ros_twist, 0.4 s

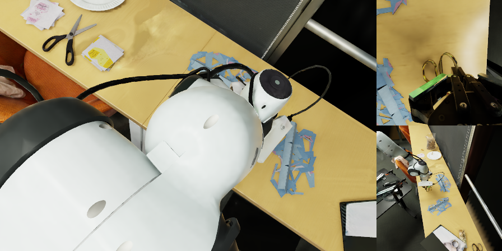R 404 -440 60, -1 1 -100, -72 69 1, 8. Camera 156 -197 852, 34 -16 -93, -5 -99 15

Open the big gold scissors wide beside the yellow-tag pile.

twist: {linear: {x: 0.001, y: 0.000, z: 0.000}, angular: {x: 0.00, y: 0.00, z: 0.00}}
gripper: {position: 0.000}
